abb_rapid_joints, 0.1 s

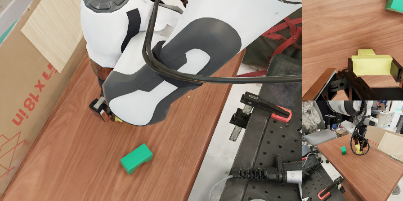R joints 1 35 0 -117 -1 154 13, 590 15 55, 0 1 -100, 18 98 1, 60. Camera 356 350 863, 20 -41 -89, -90 -44 0
MoveAbsJ [0.6,35.1,0.4,-117.0,-1.4,153.6,12.7], vmax, fine, tool0;
g_MoveTo 60.2;

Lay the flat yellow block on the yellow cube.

MoveAbsJ [1.3,35.9,-0.4,-115.8,-2.6,153.0,13.3], vmax, fine, tool0;
g_MoveTo 20.4;
